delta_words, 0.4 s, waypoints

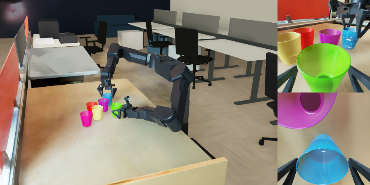R -234 707 1860, 0 100 0, -92 0 39, 92. L -145 730 1663, -85 8 52, 52 0 85, 93. Base. Camera 783, 0 34 94, 100 0 0

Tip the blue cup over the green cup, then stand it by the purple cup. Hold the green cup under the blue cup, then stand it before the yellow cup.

R left 1 up 39 near 3 tipaway 0 open 8 L right 33 up 9 near 22 tipaway 0 open 7 B500500500
